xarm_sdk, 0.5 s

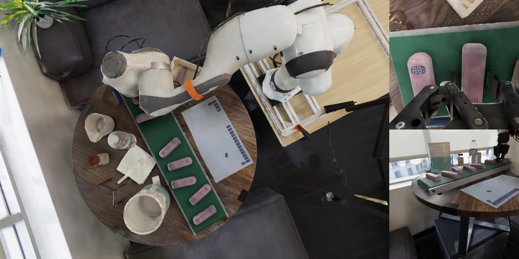R 600 -175 62, 0 0 -100, 4 100 0, 45. Camera 510 96 963, -3 -7 -100, -89 45 0
arm.set_servo_cartesian([600.4, -175.2, 61.9, -179.9, 0.0, 177.5])
arm.set_gripper_position(451)

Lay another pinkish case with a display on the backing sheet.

arm.set_servo_cartesian([600.6, -175.2, 61.6, -179.9, -0.1, 177.5])
arm.set_gripper_position(19)
